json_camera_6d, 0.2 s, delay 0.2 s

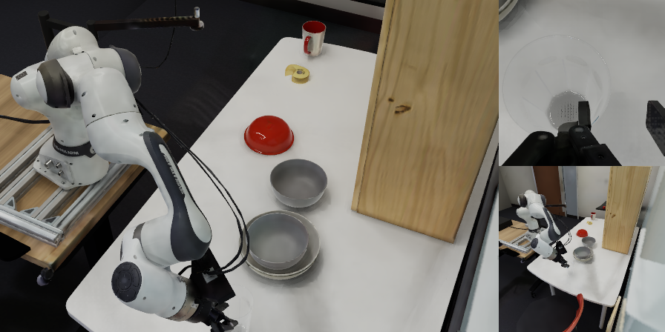R -48 333 1410, 50 38 78, 45 66 -61, 44. Camera 1406, 0 -71 -70
{"arm": {"position": [-0.048, 0.333, 1.410], "rotation": [0.738, -0.655, -0.160, 0.450, 0.655, -0.607], "gripper": 0.044}}

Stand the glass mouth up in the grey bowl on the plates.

{"arm": {"position": [-0.039, 0.325, 1.410], "rotation": [0.823, -0.568, -0.022, 0.451, 0.675, -0.584], "gripper": 0.044}}
